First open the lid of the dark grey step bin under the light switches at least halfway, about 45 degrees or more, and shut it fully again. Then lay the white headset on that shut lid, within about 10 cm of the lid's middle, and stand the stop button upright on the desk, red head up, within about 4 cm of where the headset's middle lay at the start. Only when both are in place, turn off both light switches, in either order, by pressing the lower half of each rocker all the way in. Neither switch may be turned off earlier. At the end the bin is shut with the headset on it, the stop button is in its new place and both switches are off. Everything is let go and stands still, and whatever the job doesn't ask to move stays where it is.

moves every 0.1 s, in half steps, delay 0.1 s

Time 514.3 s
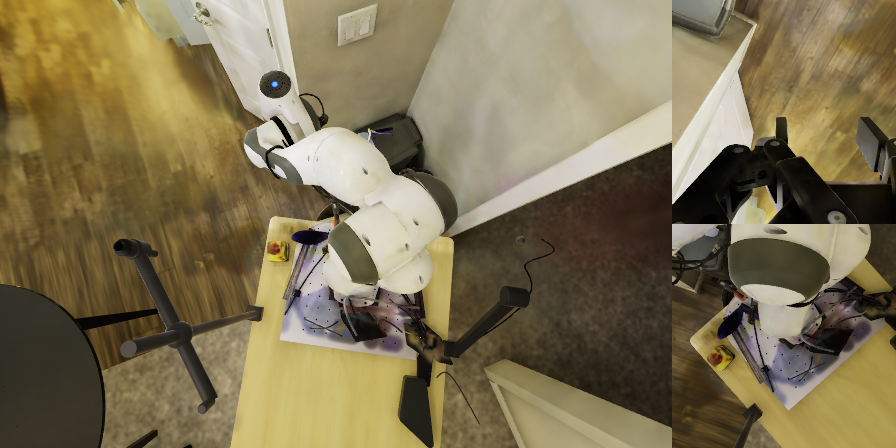C578 R465747380487598517428502431038e525633276

R622426597518526516460
R624426591517526515466
R628426586517524515476
R626426585517524515486
R626428585518524513500
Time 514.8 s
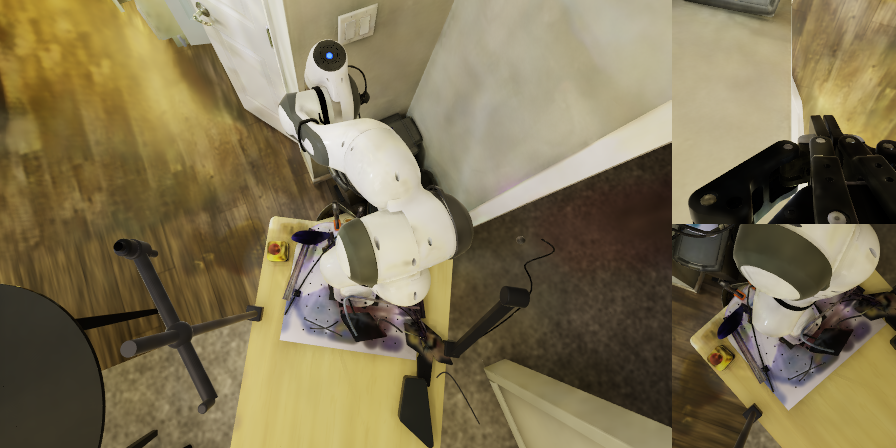C578 R490735399485594530417504445000e529633273

R625428587519524514500
R619432588518522513500
R613436586517522515500
R591446582513518512500
R570458581511514508500
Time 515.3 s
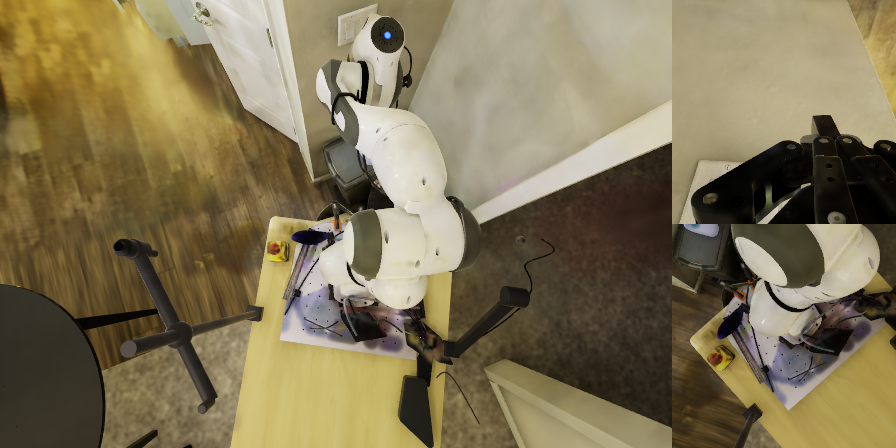C578 R516721415484589544408502461000e531633274

R532470581506508505500
R501480583503504502500
R479488576
R468494568
R468502546
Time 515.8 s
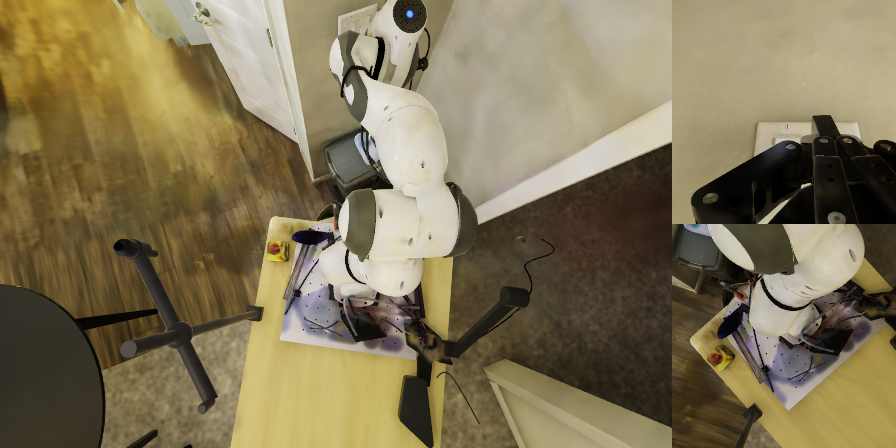C578 R521715429486586548406503466000e529633281

R474504525
R479504512
R480502503498496503500
R480502500499496504500
R481502499499496504500
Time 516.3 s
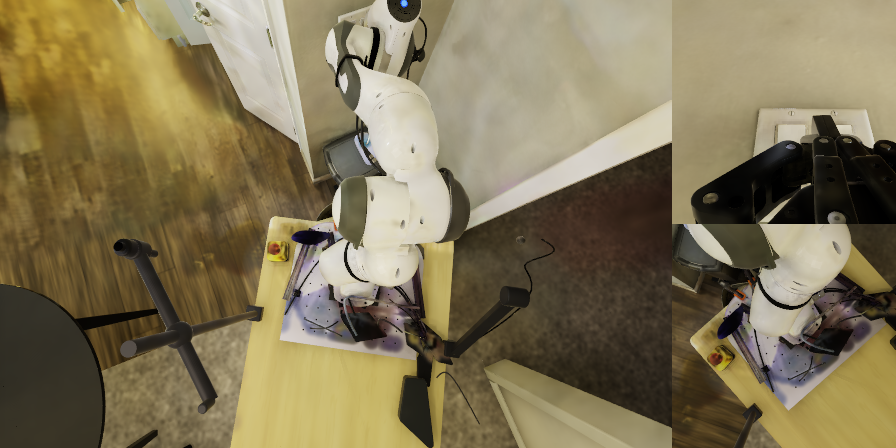C578 R521715431486586548406503466000e527633285

R484504498498496503500
R488504499
R494502498
hold
hold
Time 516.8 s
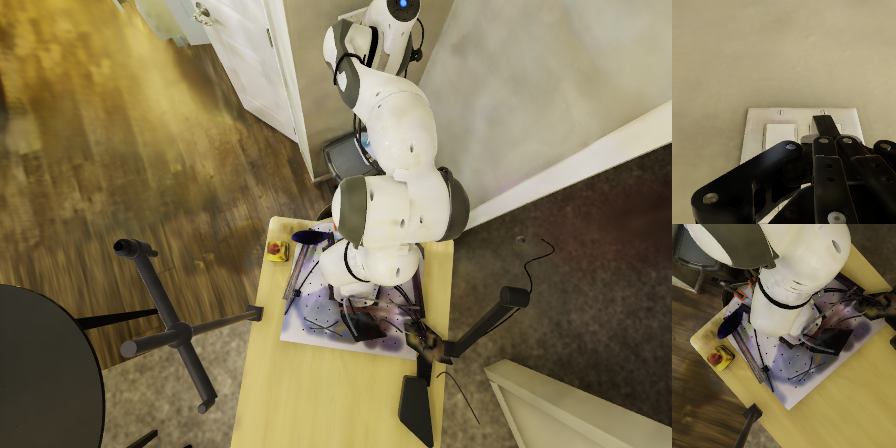C578 R518715431484587547406502465000e527633286

hold
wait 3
R496506502
R494510505
R491512508
R490512510
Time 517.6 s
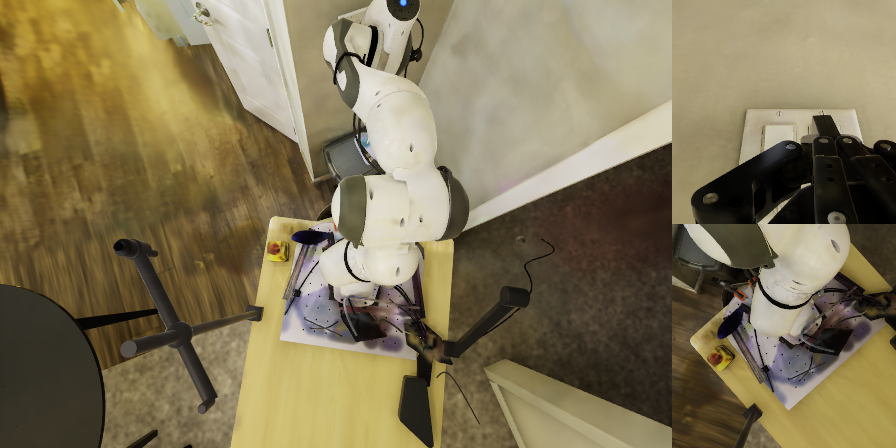C578 R518716431484587547407501465000e527633286

R491512513502498501500
R492512514
R494512515
R494512515
R494510515
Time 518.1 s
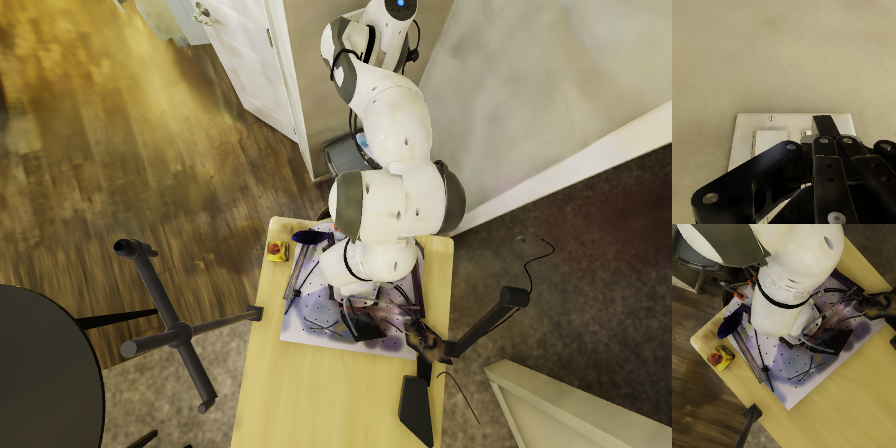C578 R516719432482587545407500463000e525634289

R493510517
R493512517
R494512518
R493512520
R493512520504500501500
